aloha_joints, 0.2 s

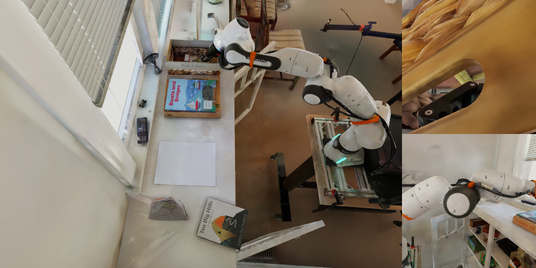R joints -23 55 -6 -45 22 130 -1, 837 -362 47, 55 -3 -84, 49 83 29, 6. Camera 763 595 1024, 4 -46 -89, -100 -9 1
[-0.403, 0.958, -0.110, -0.786, 0.391, 2.272, -0.021, 0.07]

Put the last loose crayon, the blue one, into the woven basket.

[-0.409, 0.978, -0.106, -0.728, 0.384, 2.259, -0.022, 0.00]
